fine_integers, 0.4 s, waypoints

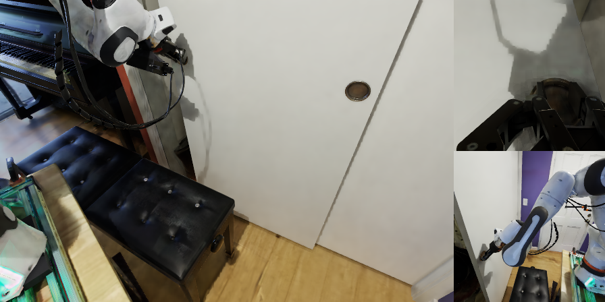R 641 291 167, 62 29 -73, -35 93 7, 32. Camera 219 -487 548, 44 57 -70, 76 -65 -5
64149,29114,16689,-3996,23695,2503,3195

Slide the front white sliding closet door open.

68979,20466,19170,-4571,23002,1005,3256
